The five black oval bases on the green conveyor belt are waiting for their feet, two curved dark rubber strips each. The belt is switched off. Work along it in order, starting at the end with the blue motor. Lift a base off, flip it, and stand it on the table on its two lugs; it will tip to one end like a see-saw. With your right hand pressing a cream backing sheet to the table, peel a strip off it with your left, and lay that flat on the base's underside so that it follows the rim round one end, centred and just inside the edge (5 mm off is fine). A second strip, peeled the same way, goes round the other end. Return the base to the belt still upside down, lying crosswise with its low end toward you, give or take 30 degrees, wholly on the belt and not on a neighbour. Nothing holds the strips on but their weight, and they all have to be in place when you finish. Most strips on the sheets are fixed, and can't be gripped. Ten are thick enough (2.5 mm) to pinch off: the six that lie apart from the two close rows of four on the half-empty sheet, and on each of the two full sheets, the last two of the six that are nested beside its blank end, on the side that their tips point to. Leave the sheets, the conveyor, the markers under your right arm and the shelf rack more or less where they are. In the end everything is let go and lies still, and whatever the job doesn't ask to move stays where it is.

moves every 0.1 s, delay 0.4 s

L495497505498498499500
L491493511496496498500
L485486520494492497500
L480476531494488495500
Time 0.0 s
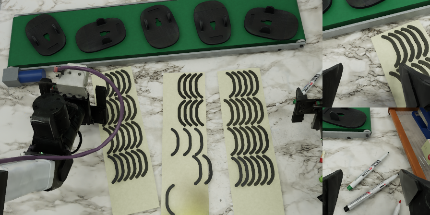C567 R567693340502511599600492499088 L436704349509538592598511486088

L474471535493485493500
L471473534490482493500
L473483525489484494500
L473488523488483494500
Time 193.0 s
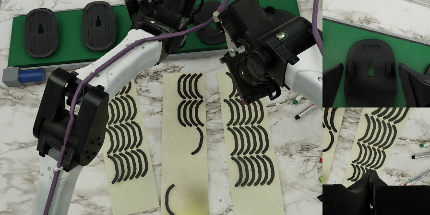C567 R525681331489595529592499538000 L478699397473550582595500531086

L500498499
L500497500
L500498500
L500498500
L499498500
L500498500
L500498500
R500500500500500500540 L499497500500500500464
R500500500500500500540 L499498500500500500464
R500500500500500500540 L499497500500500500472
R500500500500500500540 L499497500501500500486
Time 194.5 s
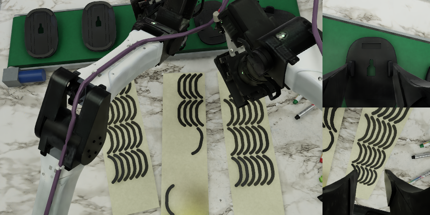C567 R525681331489595529592499538048 L478700397473551582595501531065

R489489498506507512500 L500448501
R486486499507508515500 L500440496505501492490
R484487498507510517500 L498437489506503486490
R485490498506509516500 L498443488506503485490
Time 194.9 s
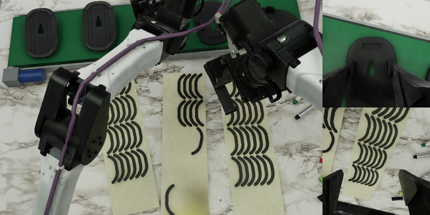C567 R525682331488595530593500536087 L478699397472552581595502531065

R482487497506510519500 L500447484507504481490
R478484499507511522500 L499455483507504477490
R476483497508512525500 L498468478506505473490
R475480496508512527500 L500468480508505470490
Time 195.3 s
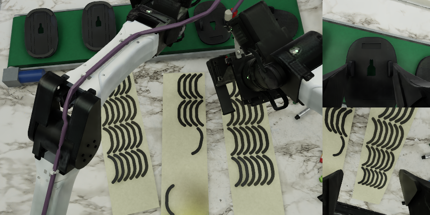C567 R523679329481591536596509528087 L479689395477553581596498529065

R473478498508512529500 L503463484510505467490
R472477499508512530500 L507459486512505466490
R472477500507512531500 L509459486513506465490
R472477499507511531500 L509461485513506466490
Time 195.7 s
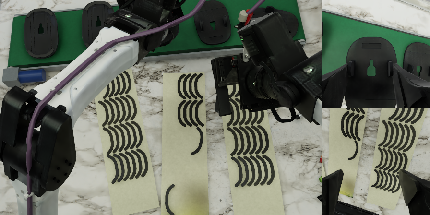C567 R520677327471586543595523519087 L478681386490557582595481525065

R472475500506510532500 L509462485512506466490
R472473500506510532500 L509461486512507466490
R472472500506509533500 L509460485512507465490
R472472499506508533500 L508459484512507465490
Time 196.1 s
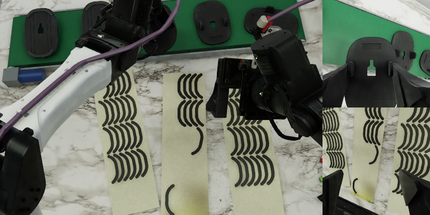C567 R516674325458575552589544509087 L478676377508555583587456521065

R473471498506507533500 L508458483512508465490
R474469499506506534500 L509457482512508466490
R475467499505505534500 L508457481512509466490
R476466498505505535500 L508457480512509466490
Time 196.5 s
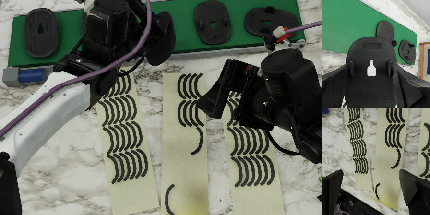C567 R510670323447561559576565501087 L478673370525549583573434517065

R476465497505504535500 L507456479512509466490
R477464495505503535500 L507456478512510466490
R478463497505503535500 L506455477512510467490
R479462498505503534500 L505454477513510468490
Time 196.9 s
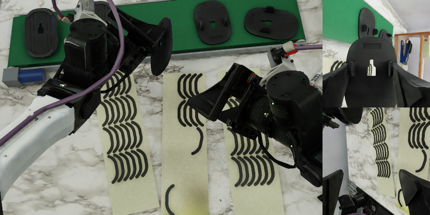C567 R505668322438545564557582498087 L479670362541538583552416513065

R485469501505502526500 L503457484512508476490
R486477506504502521500 L502459486512507479490
R487481509504502517500 L501461489512506482490
R486485510503502515500 L499466488511505484490
